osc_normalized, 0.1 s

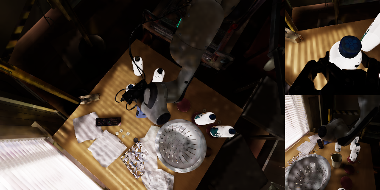R 542 -83 141, -23 -70 -67, -96 29 2, 74. Camera 707 116 1009, -19 -14 -97, -56 83 -1

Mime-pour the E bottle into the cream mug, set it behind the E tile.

[0.001, 0.004, 0.002, 0.000, 0.000, 0.000, 0.25]
